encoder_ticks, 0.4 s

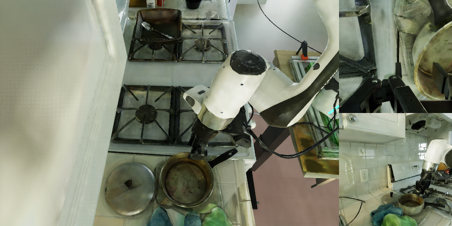R joints 13 19 14 -126 -12 160 40, 553 293 84, 23 14 -96, 1 99 14, 44. Camera 603 561 715, 3 -53 -85, -100 -5 -1
2197,2264,2205,617,1907,3869,2498,44

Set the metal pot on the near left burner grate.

2216,2325,2182,647,1883,3903,2516,45
